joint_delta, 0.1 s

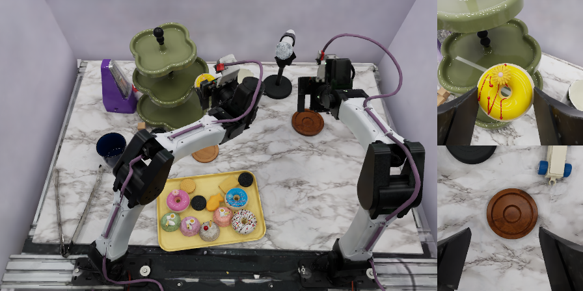R joints 4 103 80 -21 1 0, 477 -275 134, 71 4 -70, 6 -100 0, 86. L joints -45 126 100 8 -78 -16, 485 52 207, 83 56 -6, 55 -83 -4, 64. Camera -165 16 955, 51 0 -86, 1 -100 0

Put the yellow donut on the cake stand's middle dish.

L507527525601492570460
